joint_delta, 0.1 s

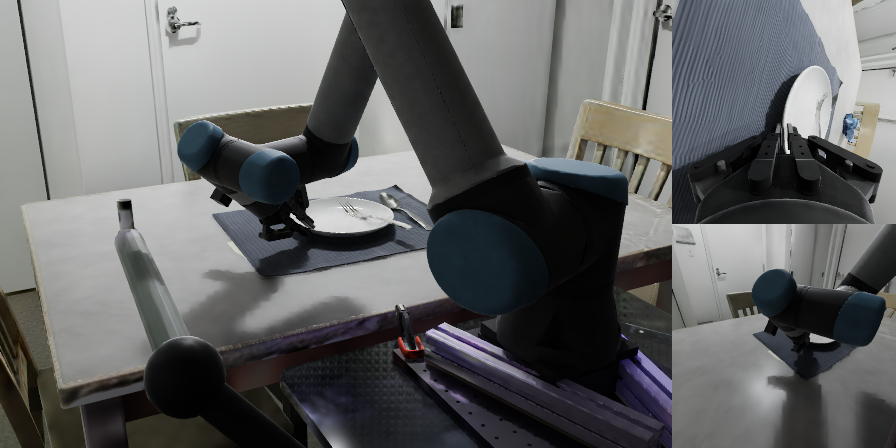R joints -161 -54 117 -155 -138 -1, 518 123 34, 26 -70 -67, 22 -63 74, 8. Camera -596 600 504, 84 -41 -36, -44 -90 0

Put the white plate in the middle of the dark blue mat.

R500500500500502499493
